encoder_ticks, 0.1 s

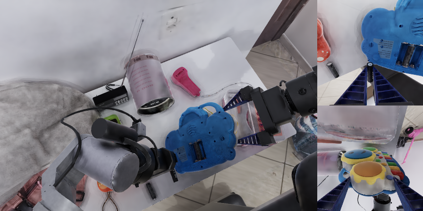R joints -76 -100 58 -143 -121 34 66, 263 -48 162, 15 69 -71, -98 21 0, 88. L joints 84 124 98 -129 128 62 49, 239 142 96, -10 -46 -88, -8 -88 46, 13. Camera 186 199 746, 33 -15 -93, -42 -91 0
1178,911,2712,422,675,2433,2800,88,3005,3461,3158,583,3501,2751,2611,13

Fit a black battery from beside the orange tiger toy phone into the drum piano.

1178,911,2712,422,675,2433,2800,47,3051,3429,3169,624,3612,2720,2772,0
